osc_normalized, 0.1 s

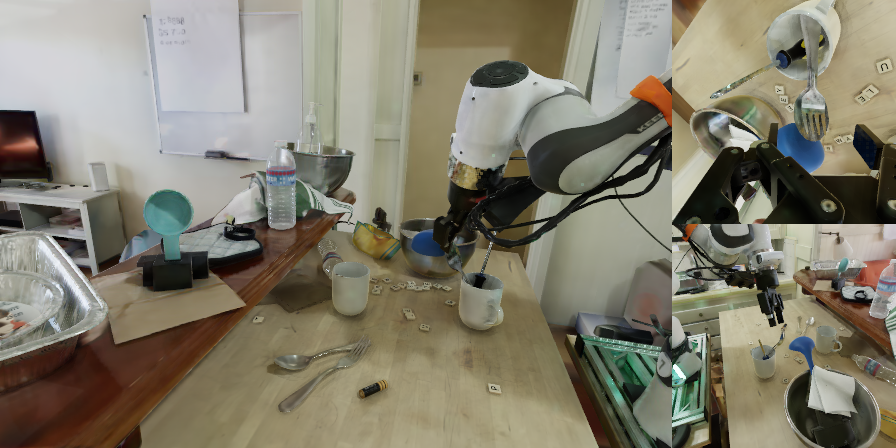R 369 -148 193, 5 -50 -87, 59 72 -38, 71. Camera 407 605 458, 26 -91 -32, -96 -28 3

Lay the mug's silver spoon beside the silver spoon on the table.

[0.007, -0.040, -0.069, 0.006, 0.000, 0.002, -0.38]
